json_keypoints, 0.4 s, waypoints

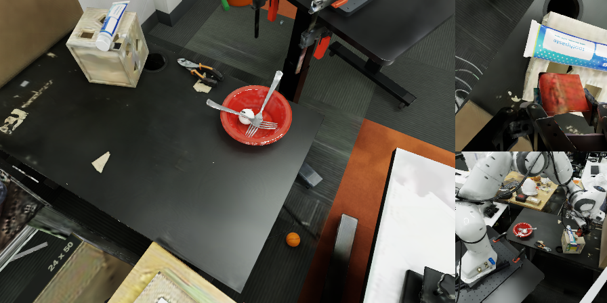R 577 -317 223, -3 1 -100, 54 84 -1, 44. Camera 766 409 653, -30 -35 -89, -76 66 0
{"arm": {"points": [580.8, -317.3, 342.7, 560.0, -343.7, 223.1, 594.5, -289.6, 222.4]}}

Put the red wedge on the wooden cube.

{"arm": {"points": [593.6, -328.9, 303.2, 587.3, -339.4, 183.3, 599.8, -318.8, 183.2]}}
